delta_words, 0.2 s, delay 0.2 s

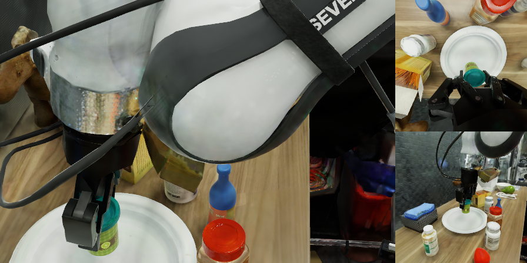R -109 448 370, -15 99 3, -16 0 -99, 52. Camera 529, 0 65 76, 100 0 0

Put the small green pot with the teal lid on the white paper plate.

R right 1 down 15 near 1 tipaway 0 close 40
